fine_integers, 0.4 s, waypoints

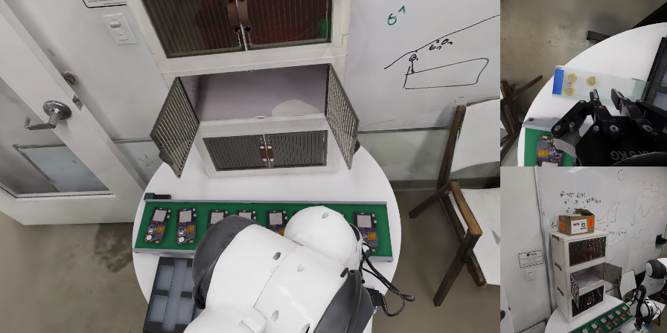R 420 -232 77, -12 -4 -99, -25 97 -1, 31. Camera 166 -185 1166, 50 20 -84, 14 -98 -15
42011,-23223,7694,3791,-29933,390,3053

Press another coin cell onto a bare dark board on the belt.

40219,-25856,6578,836,-29992,78,3023
